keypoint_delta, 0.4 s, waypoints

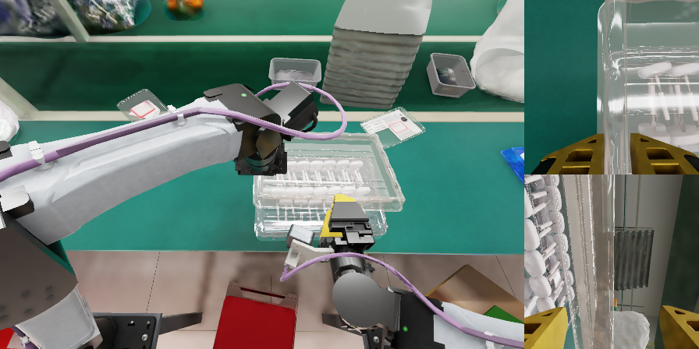R 137 414 159, -2 12 99, 0 -99 12, 56. L -5 438 274, 0 93 38, 100 1 -3, 12. Camera 560, 0 87 49, 100 0 0

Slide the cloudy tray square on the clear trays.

R501438466509560468507548508 L500508485488496511512496509
